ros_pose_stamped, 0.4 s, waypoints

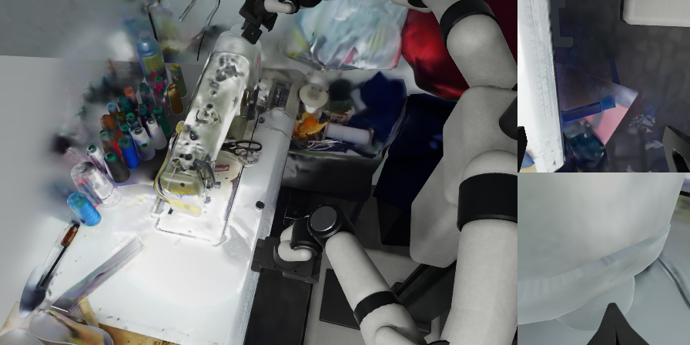R 556 -499 219, 61 -16 -78, 79 1 61, 0. L 307 188 148, 0 2 -100, -100 0 0, 90. Camera 304 493 1005, 11 -53 -84, -98 -21 0
right_pose: {position: {x: 0.5561, y: -0.4985, z: 0.2185}, orientation: {x: 0.682, y: 0.650, z: 0.174, w: 0.285}}
right_gripper: {position: 0.0000}
left_pose: {position: {x: 0.3073, y: 0.1880, z: 0.1476}, orientation: {x: -0.708, y: 0.706, z: 0.008, w: 0.008}}
left_gripper: {position: 0.0895}

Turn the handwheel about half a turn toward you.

right_pose: {position: {x: 0.5698, y: -0.5064, z: 0.2277}, orientation: {x: 0.690, y: 0.645, z: 0.169, w: 0.281}}
left_pose: {position: {x: 0.3052, y: 0.1885, z: 0.1464}, orientation: {x: -0.708, y: 0.706, z: 0.008, w: 0.008}}
left_gripper: {position: 0.0893}
